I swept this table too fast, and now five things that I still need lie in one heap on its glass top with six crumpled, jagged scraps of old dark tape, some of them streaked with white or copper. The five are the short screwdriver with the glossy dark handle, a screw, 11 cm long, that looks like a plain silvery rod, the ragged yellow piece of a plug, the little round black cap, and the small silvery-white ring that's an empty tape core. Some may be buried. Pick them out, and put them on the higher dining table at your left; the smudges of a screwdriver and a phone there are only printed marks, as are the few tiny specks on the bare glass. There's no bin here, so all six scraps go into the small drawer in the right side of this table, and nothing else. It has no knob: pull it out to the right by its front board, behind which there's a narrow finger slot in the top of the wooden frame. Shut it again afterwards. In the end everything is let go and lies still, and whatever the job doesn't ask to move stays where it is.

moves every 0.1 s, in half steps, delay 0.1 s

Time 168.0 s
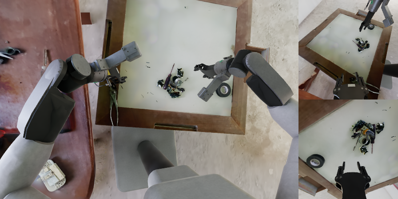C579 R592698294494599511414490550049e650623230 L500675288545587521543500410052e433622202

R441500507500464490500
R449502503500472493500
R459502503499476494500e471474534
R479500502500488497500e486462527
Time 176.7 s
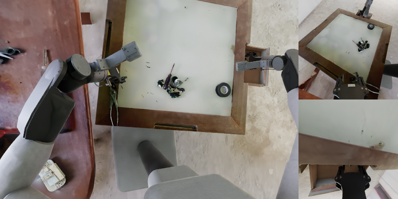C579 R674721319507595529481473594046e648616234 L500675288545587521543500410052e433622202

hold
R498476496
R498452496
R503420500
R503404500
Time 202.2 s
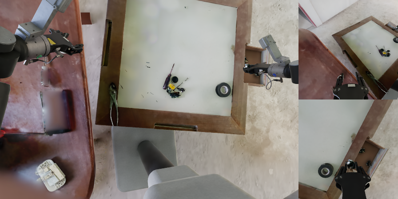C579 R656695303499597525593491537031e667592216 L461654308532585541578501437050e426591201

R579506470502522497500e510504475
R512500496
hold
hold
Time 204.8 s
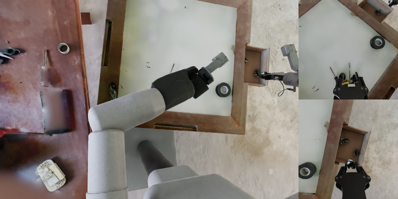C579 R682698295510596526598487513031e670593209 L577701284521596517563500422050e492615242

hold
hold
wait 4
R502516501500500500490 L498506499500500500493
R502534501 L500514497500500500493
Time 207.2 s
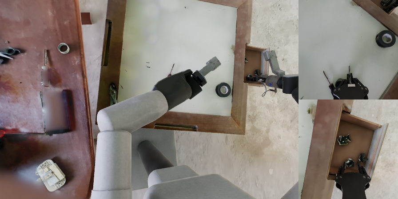C579 R683721296510596526598486514044e663602221 L577714284520597516563500422006e498618241

L500500500500500500514
R498476499 L500484500500500500496
R497452498 L500468500500500500494
R499424502 L502442501501500498495
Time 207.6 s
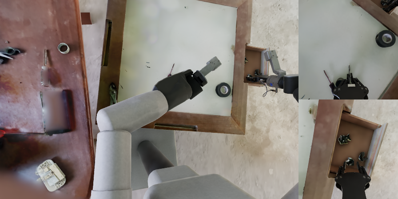C579 R683719295510596525598486514044e664601219 L577712284519597516563500422006e497617241

R497406500 L500424503
R484408499504488501505 L480414501502510497500
R472418495503476500505 L460410498503518495514
R469440493502476501500 L443424501503518495496
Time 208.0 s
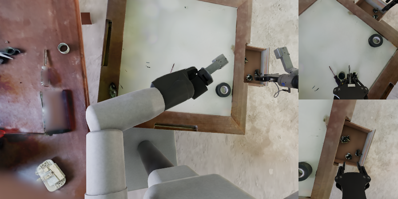C579 R681702293509596525597485521047e669595210 L574698283522597515559499419007e490610243

R472456495503478502500 L447440499505518493494e428432501
R476468493503482500500 L451454497503518495495e441432497
R485480497501490498500 L463470504504512501500
R500500500500500500500 L500500500500500500500
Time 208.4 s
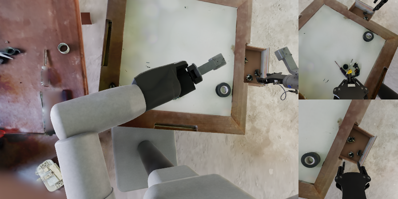C579 R677695292506596526593485534049e672594203 L565688282527595513548498412000e477600243

R500500500500500500500 L500500500500500500500
L496496499
R496498499 L494494505
hold
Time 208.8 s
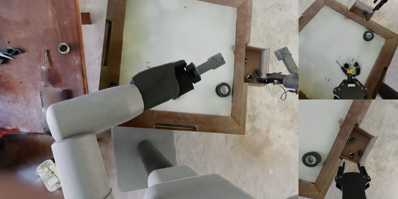C579 R676694291506596526593485535049e672594202 L564686282527595514548499412000e475598243

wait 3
L494482498500502500500
L488466499501504498500
L480468501502506497500
L478480499502508497500e480456493
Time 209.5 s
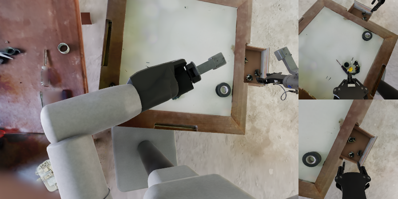C579 R676694291506596526592485535049e672594202 L562683282528595513545499411000e473595243

L480488498501508498500e486454495
L477490501503506502500
L482492502503504500500
L487494498501504498500
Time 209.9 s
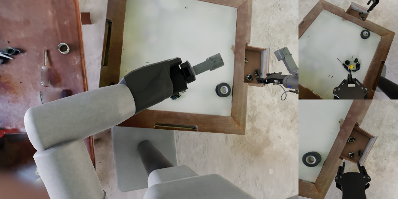C579 R676694291506596526592485535049e672594202 L558680281529595513541500409000e470589242

L486494500501504498500e492476494
L487494498e493474495
L487494501502502501500
L496498499
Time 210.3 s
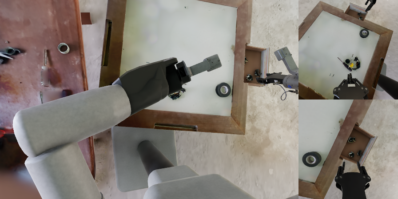C579 R676694291506596526592485535049e672594202 L555679281530594513538500408000e468586241

hold
hold
hold
L503500502500502497500e500502500
L511506505501506498500e508510503
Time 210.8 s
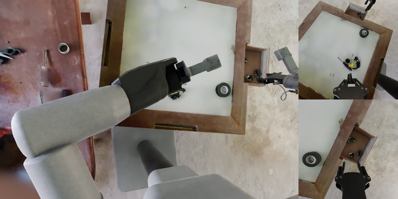C579 R676694291506596526592485535049e672594202 L555679281531594513537500407000e468585241

L521514512503508500500e516520509
L536520508501514498500e526530511
L540526509501518498500e532536513
L543532508500518500500e538544512
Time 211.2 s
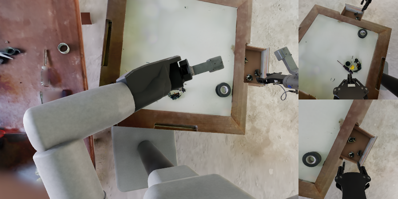C579 R676694291506596526592485535049e672594202 L560682283532594512529502404000e471589242

L546538508499520502500e541550512
L545542502499520502500e543552508
L538544498498518503500e543550505
L533544494497516505500e542550503
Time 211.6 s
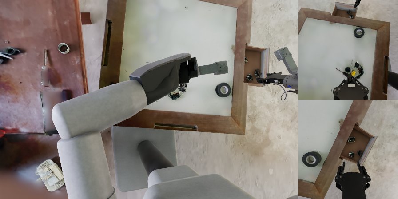C579 R676694291506596526592485535049e672594202 L568690285531595508514503401000e479599244

L530542492497514505500e542548500
L522540489494512505500e537542496
L517534490494510505500e532536496
L513526492498506503500e522526496
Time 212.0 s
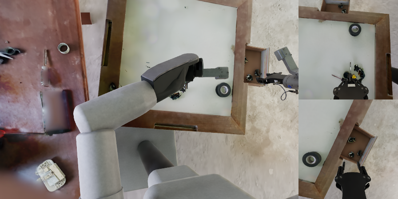C579 R676694291506596526592485535049e672594202 L572698284527596502503501400000e487607244

L510514492e514516498
L505506496e506508499
L504500501
L504498501
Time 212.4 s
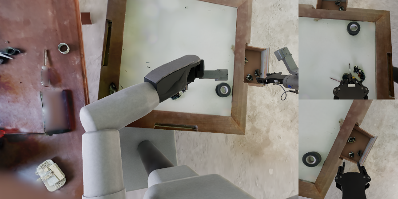C579 R676694291506596526592485535049e672594202 L573701283526597501501501400000e489610244

L503498500
hold
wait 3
L501510498499500502518
L503520500499500502518
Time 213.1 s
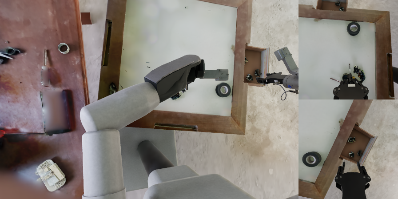C579 R676694291506596526592485535049e672594202 L573701283526597501501501400000e489610244

L501530498500500500514
L500536497
L498538499
L503536500
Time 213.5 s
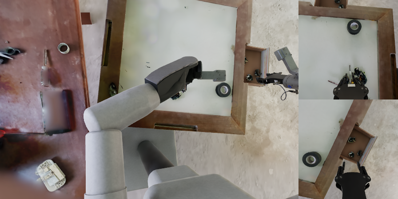C579 R676694291506596526592485535049e672594202 L574707283526596501501500400018e491613243

L502530501
L501524498
L498518499499500502492
L498512499499502502492
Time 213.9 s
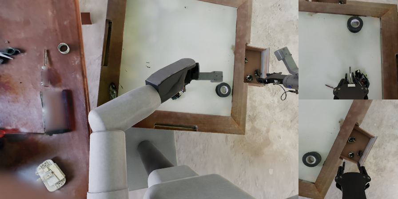C579 R676694291506596526592485535049e672594202 L574712283526597500501500400017e493616242

L499506502500500500489e501514496
L500502500500500500491e498514496
L500502497498498499495
hold
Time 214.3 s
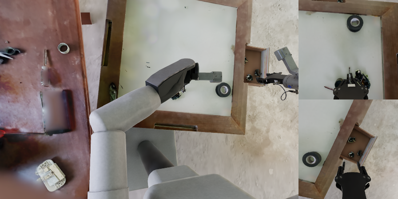C579 R676694291506596526592485535049e672594202 L574713283526597500500500400006e494618241

hold
hold
L498484499
L498468499
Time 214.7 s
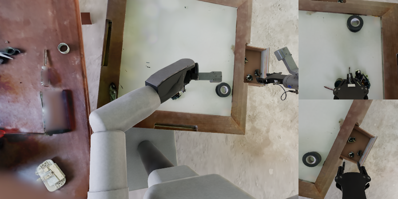C579 R676694291506596526592485535049e672594202 L574713283526596500501500400005e493618241

L503442502
L500428503
L479416502502492497496
L456414501502482494496
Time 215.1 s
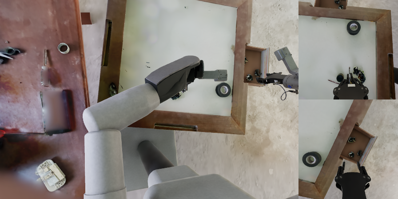C579 R676694291506596526592485535049e672594202 L573701282526597500502500400005e488613242

L434420500500476493496
L426426497501474491496
L425430496503472492496
L424432493501472491496
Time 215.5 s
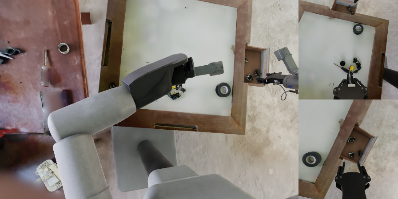C579 R676694291506596526592485535049e672594202 L559686282529596506520500402005e471610240

L459458496500486493496e446490479
L487486501e481482496
L499498502
hold
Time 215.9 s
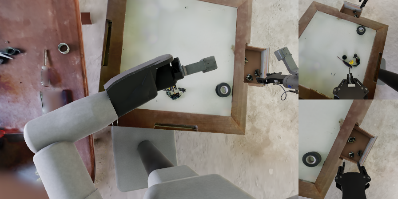C579 R676694291506596526592485535049e672594202 L551679281531595509529500404005e460610236

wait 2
L473496510503492500496
L445494520503482500496
L430494524501478498496
L432494521502480497496e452480474
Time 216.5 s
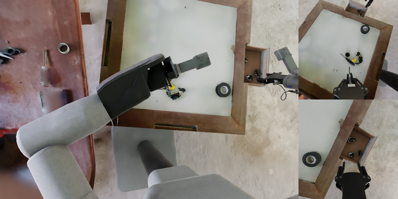C579 R676694291506596526592485535049e672594202 L544678284530594513536501407005e456611233

L431494522501480498496e454472475
L447494519502486501496
L451494517503486500496
L443492519503482500496e467478477
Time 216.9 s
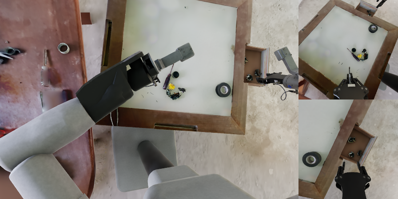C579 R676694291506596526592485535049e672594202 L532677287530594518548501412005e448608228

L430492524501478498496e464468475
L449492520503486500496
L449494518503486500496
L440494519501482498496
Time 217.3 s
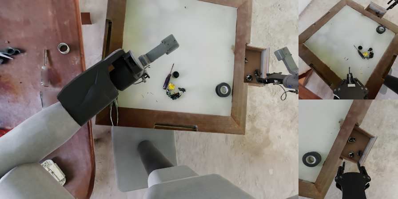C579 R676694291506596526592485535049e672594202 L521676291528593522558502419005e442604224

L430492524503478500496e473468476
L451494517503486500496e482462487
L445494520503488502496
L439494521501482498496
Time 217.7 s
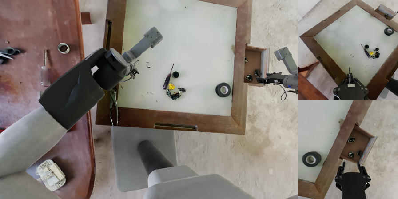C579 R676694291506596526592485535049e672594202 L510675295526593527567502426005e438600219

L427494524501478498496
L453494518503486500496e489476488
L453494518503486500496e491472489
L435490523502482501496
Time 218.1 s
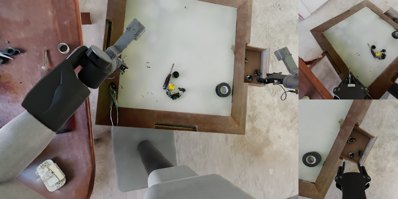C579 R676694291506596526592485535049e672594202 L499674298524592530576502435005e434598215

L423490526503478500496
L450494516501486498496
L451494517501484498496
L441492522503482500496e492484490
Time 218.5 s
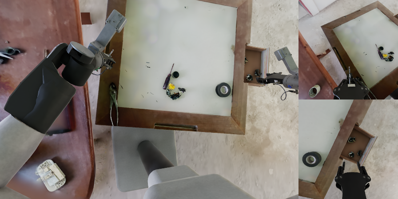C579 R676694291506596526592485535049e672594202 L487673302521592534583502444005e432595212

L426492526503478500496e492480487
L449492518502486501496
L449492518502486501496
L439494521501482498496
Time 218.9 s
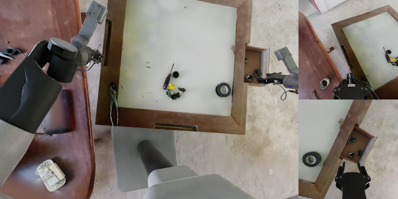C579 R676694291506596526592485535049e672594202 L476672306517591537589502454005e431593210

L424492525503478500496
L451492517503486500496
L454494517501486498496
L441492522502482497496e500486500
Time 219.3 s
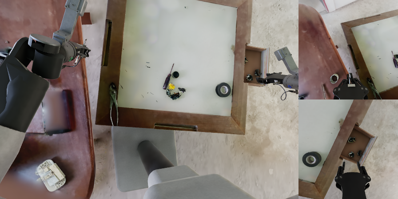C579 R676694291506596526592485535049e672594202 L464671309513591540594502466005e430593209

L427492524504478498496e500486500
L447492517502484501496
L450494516502486501496
L442494520501482498496
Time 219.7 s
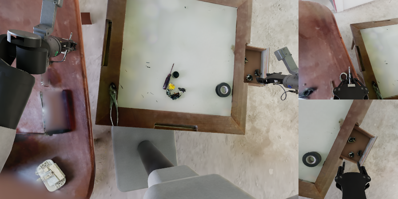C579 R676694291506596526592485535049e672594202 L452670313508590543597501478005e430591208

L433492522501480498496
L451494517503486500496
L464496514501488498496
L465496512501490498496
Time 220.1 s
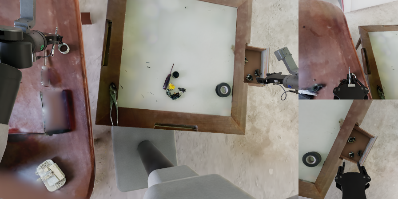C579 R676694291506596526592485535049e672594202 L441669317504590544599501489005e430592209

L465494512500490500496
L473496510500492500496e506490509
L480498511500494500496e506488509
L480496508502496501496
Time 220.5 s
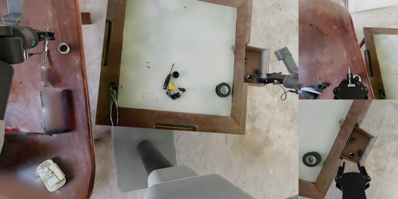C579 R676694291506596526592485535049e672594202 L435668319502590544600500496005e431591211

L485496507503496500496
L487498505500496500496
L484498506500494500496
L487500505
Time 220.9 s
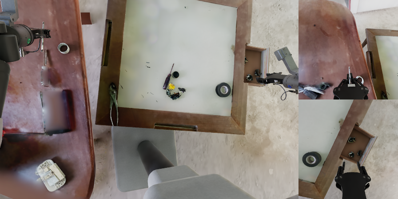C579 R676694291506596526592485535049e672594202 L431668320500589545600500499005e432590211

L490500503
L496498502
hold
hold
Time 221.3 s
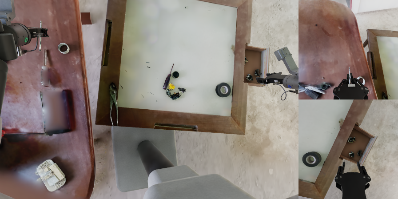C579 R676694291506596526592485535049e672594203 L430667321500589545600500500005e432590212

hold
R474500509500490500500e498498510
R403504527497466500500e489498536
R304512539493436503500e477500572
R219524521489412505500e461508597
R174534474487398508500e447520607
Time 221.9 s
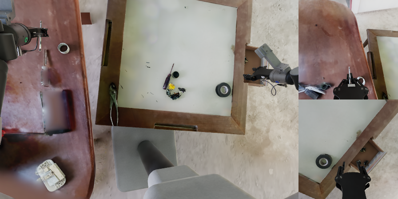C579 R650695297498597524577486562049e669594211 L430667321500589545600500500005e432590212

R293524467490438508500e464516565
R304522438489440509500e460524560
R269520409490424510500e446534570
R253512383489422516500e442538569
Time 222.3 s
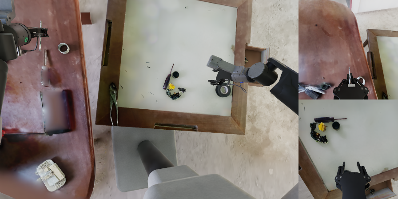C579 R602700288483598512534494594049e661597226 L430667321500589545600500500005e432590212

R354506412492452511500e462528540
R442504461497482505500e484514516
R487504491
hold
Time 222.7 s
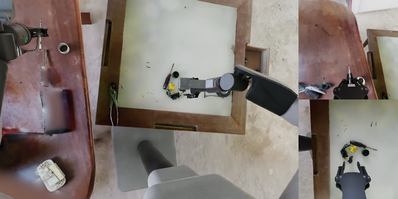C579 R576701275475597502506500600049e654602234 L430667321500589545600500500005e432591212

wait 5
R500508500500500500495 L500518500500498500505
R501516498500500500495 L500536500
R501524498500500500490 L502550497
R502528497500500500490 L501552496
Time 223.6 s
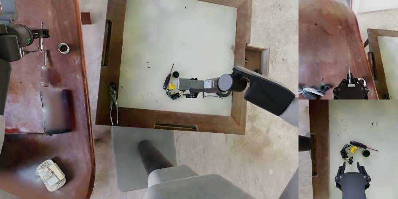C579 R575703275474597502506499600043e653603234 L430671321499589546600500501006e432592213

R502526497498500499491 L499550494
R501524498 L498546496
R498520499 L500536497
R500520497 L500526497
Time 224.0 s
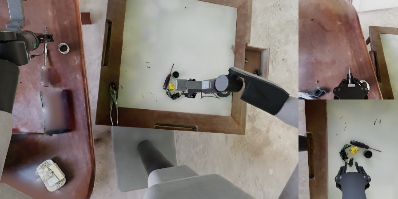C579 R575707274475597502506500600033e652605235 L430680321500589546600500501006e433595214

R501512498499500502495 L498514499500500500514
R503506500499500502495 L498508499500500500514
R504502501500500500490 L498504499500500500509
R506502499500500500490
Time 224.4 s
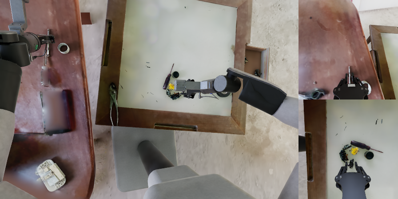C579 R574709274474596502505500600029e651606235 L430682321500589545600500501017e434596214

R504502498498500499490
R504502498498502499490
R502500501500500500491
R500500500500500500493
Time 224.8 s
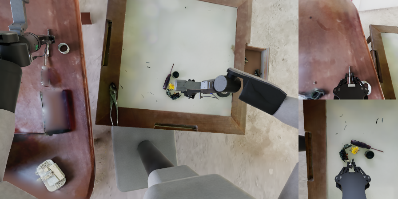C579 R575709274474597501506500600014e651606235 L430682321500589545600500501018e434596214

R500500500500500500494
R500500500500500500494
R500500500500500500495
R500500500500500500495
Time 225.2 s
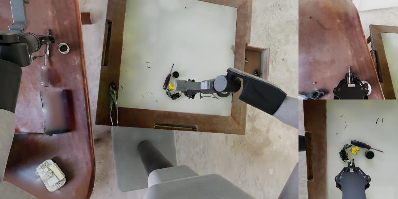C579 R575709274474597501505500600008e651606235 L430682321500589545600500501018e434596214

R500500500500500500495
R500500500500500500495
R500482500500500500505 L500472500
R500466500 L500444500
R506440502500504500500 L518418503503510500532
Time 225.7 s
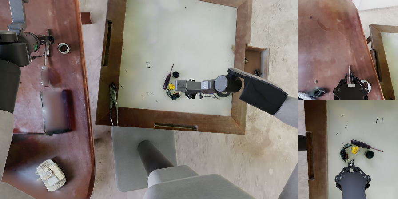C579 R575708274475597501505500600007e652605234 L430680320499589545600500501018e433595214

R514424505501506498500 L536410501503522500532
R545422512502518494500 L548418497503530500520
R574428513500530493500 L552428495503532500505
R586432514500534493500 L555434492501534498500
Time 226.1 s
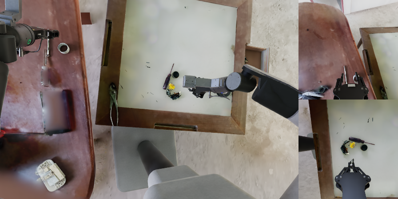C579 R582694274478598502516501599007e657599230 L437664319507589545599500484050e431588210

R588434513500534490500 L555434492501534498500
R550458508502520494500 L529460496502518501500
R511484505 L507484500
hold
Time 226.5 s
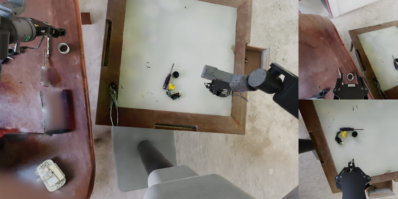C579 R596684276484599506533500594007e664595221 L446654318516588544594500466050e431584209

hold
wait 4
R512504511500502500500e501500498
R545516544504510501500e505502493
R596532582511520498500e508506486
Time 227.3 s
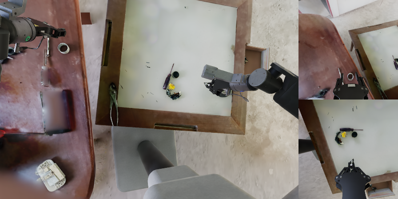C579 R596684277484598506533500594007e664595221 L445654318515589544594500466050e431584209

R651544601515526493500e512508479
R695548598515530489500e513508475
R727548581516530484500e514506473
R736540553515526481500e514506473
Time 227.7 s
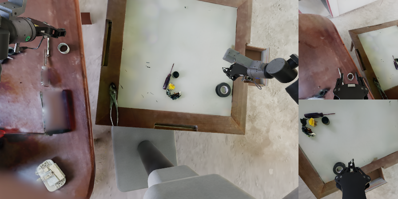C579 R629692299490597521549486586007e666597217 L445654318515589544594500466050e431584209

R724530525511522481500e512504476
R685518505507518483500e508504481
R616510496504512488500e505502489
R548506494501504496500e502502497
